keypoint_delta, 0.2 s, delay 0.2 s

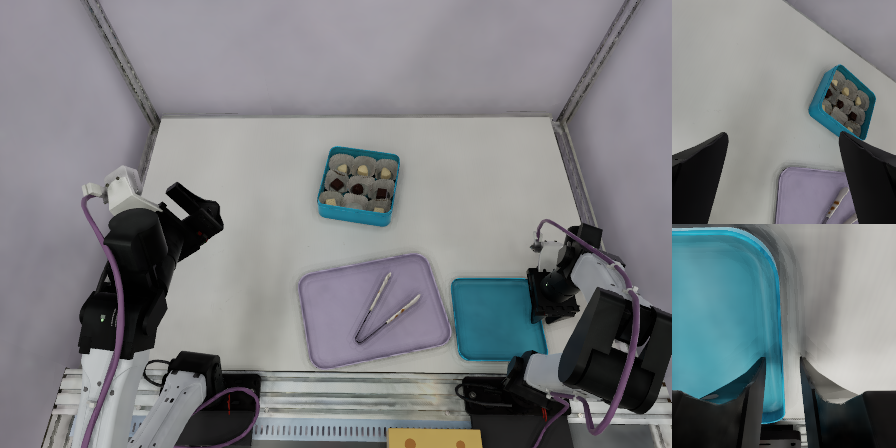R 408 949 315, 1 99 11, 100 0 -2, 26. L -265 653 396, -8 37 92, 85 -46 26, 86. Camera 965, -3 86 50, 100 3 0

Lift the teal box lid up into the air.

R500500500526500499474500501 L500503502483512488549475519
